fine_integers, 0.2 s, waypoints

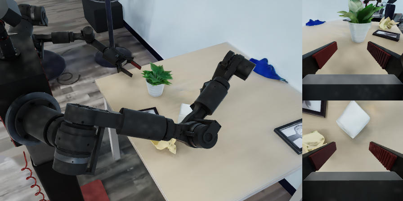R 613 -221 120, 0 24 -97, 100 0 0, 86. L 517 288 66, 48 -82 -32, -86 -50 -1, 81. Camera -9 -903 985, 35 66 -66, 89 -46 0
61259,-22117,12044,-20894,-20956,-2618,8560,51703,28816,6593,18753,-10848,13565,8101

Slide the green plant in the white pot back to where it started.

61252,-22104,12039,-20891,-20956,-2618,8560,51437,29594,7005,18716,-10859,13553,8549
